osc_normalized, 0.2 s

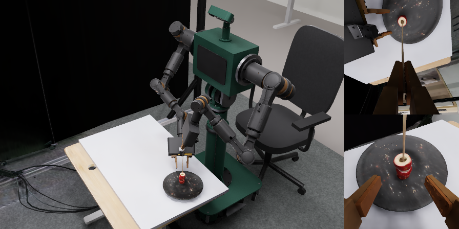R 397 188 78, 42 67 -61, 85 -53 0, 48. L 423 228 246, 26 -18 -95, 53 85 -1, 1. Camera 1208 1303 1343, -46 -68 -56, -83 56 0

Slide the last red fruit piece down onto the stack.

[0.000, 0.000, 0.000, 0.000, 0.000, 0.000, -0.33, -0.007, -0.002, -0.027, 0.000, 0.000, 0.000, 1.00]
